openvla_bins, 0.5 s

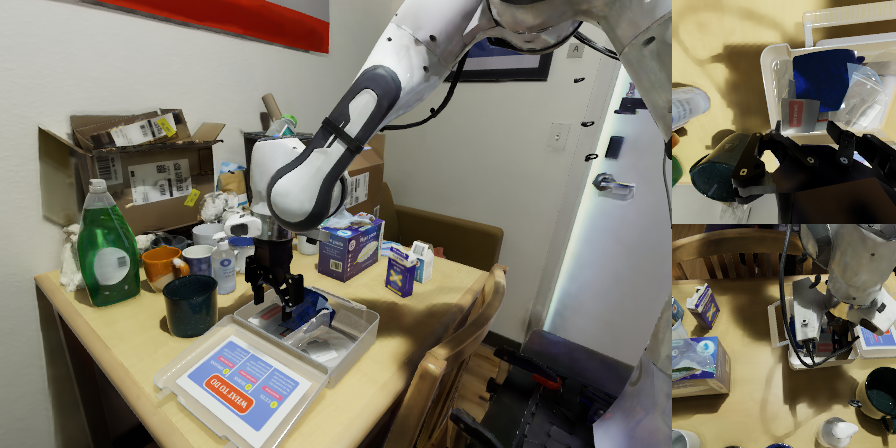R -130 179 686, -7 95 30, 77 25 -58, 83. Camera 451, 5 -94 -32

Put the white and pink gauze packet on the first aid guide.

128 138 131 128 128 127 235
